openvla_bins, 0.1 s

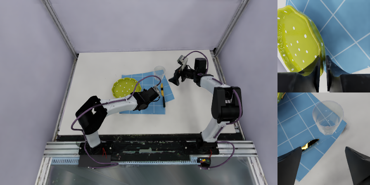R 229 -115 1012, -76 -24 61, 56 -71 42, 88. L -12 35 985, -2 -23 97, 53 82 21, 10. Camera 955, -3 -50 -87

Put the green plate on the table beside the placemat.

123 128 135 128 128 128 255 116 129 128 128 127 125 0
